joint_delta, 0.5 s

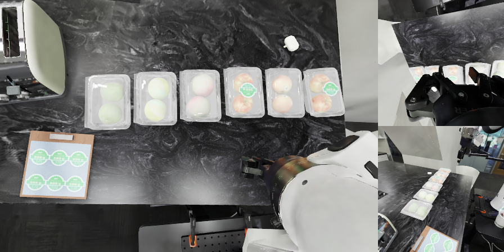R joints -7 -30 10 -138 -12 115 17, 423 -32 313, 11 -27 -96, 23 94 -24, 68. Camera 461 173 700, 12 -11 -99, -6 -99 11

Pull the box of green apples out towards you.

R520618549559518568566501
